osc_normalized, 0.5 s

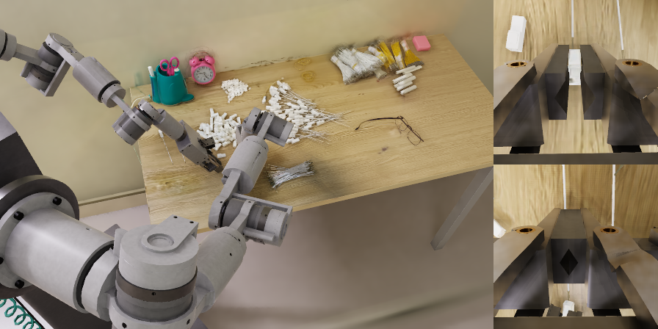R 559 -7 19, 20 30 -93, -35 -87 -35, 0. L 483 32 22, 43 -17 -89, -38 -92 0, 7. Camera -33 -652 1188, 40 43 -81, 73 -68 0

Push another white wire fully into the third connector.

[0.016, 0.015, 0.028, 0.000, 0.000, 0.000, 0.70, 0.000, 0.000, 0.000, 0.000, 0.000, 0.000, 1.00]
